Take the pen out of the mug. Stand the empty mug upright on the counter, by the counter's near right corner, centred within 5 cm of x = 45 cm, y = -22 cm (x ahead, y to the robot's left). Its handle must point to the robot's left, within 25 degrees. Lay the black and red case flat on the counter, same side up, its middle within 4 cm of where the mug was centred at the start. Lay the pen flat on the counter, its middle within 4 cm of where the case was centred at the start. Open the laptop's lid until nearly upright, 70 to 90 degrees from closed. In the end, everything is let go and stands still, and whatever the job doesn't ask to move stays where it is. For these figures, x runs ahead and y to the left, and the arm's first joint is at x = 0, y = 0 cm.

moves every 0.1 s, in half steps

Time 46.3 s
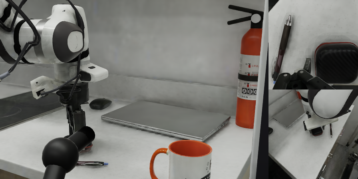C513 R464587452500600501468500595083e433453361

R528402440498522502500
R538428420498530502500
R532456418498528502500
R530478414498530502500
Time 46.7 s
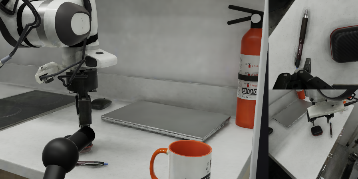C513 R471579445500600500481500598083e430450353

R524488419498528502500
R519488429500526502500
R516486441502522500500
R509484457502516500500
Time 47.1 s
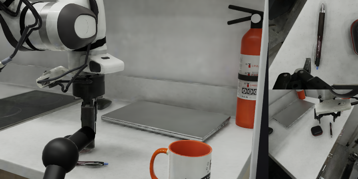C513 R476581435500600499493501600083e429449349

R506486466502512500460
R504486472504510500460
R504488474504508500460
R504488476504508500469
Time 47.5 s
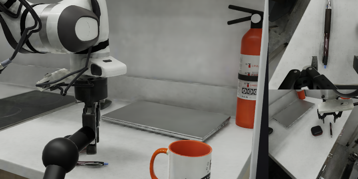C513 R477582432500600499498501600058e429449348

R504488476502506500477
R504488478502506500486
R503488480504506500495
R501486484504506500500
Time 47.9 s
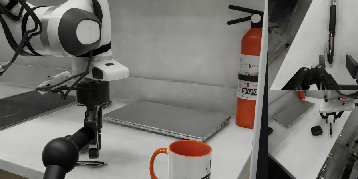C513 R479583429500600499501501600039e429449347

R499482488
R495480492
R494478494
R494478494
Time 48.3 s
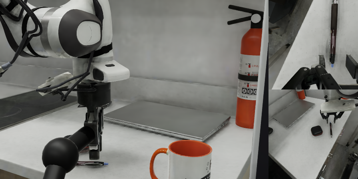C513 R479583429499600499502501600039e429449347

R494480496
R494482494
R494486494
R496492494
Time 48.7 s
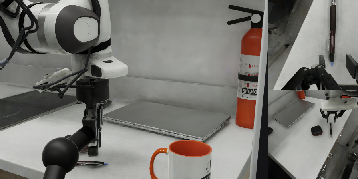C513 R479581428500600501503499600039e427448345

R496498496
hold
hold
hold
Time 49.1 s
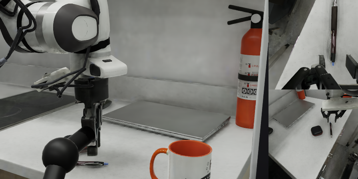C513 R478581428500600501503499600039e427448344

hold
hold
R502502504
R502502504
